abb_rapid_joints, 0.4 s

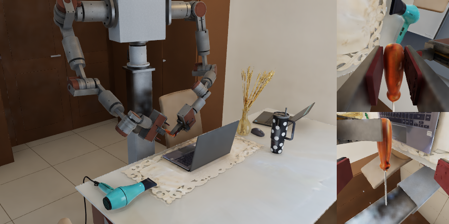R joints 128 -91 -102 -33 57 96 -11, 364 -49 237, -41 72 -56, 1 -61 -79, 84. L joints -92 -81 143 -86 -51 35 -52, 374 13 215, 14 -83 -55, 37 -47 80, 19. Torso joints 364. Base. Camera 1634 -789 882, -80 49 -34, 52 85 0
T_ROB_R: MoveAbsJ [127.8,-91.2,-101.9,-33.2,57.4,95.8,-10.9], vmax, fine, tool0;
T_ROB_R: g_MoveTo 83.8;
T_ROB_L: MoveAbsJ [-91.8,-81.2,143.1,-85.8,-50.8,34.5,-51.8], vmax, fine, tool0;
T_ROB_L: g_MoveTo 18.8;
Set_torso [364.2];
Set_base [0.0,0.0,0.0];

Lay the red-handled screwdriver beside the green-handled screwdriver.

T_ROB_R: g_MoveTo 84.0;
T_ROB_L: g_MoveTo 14.1;
Set_base [2.8,-3.0,-2.3];
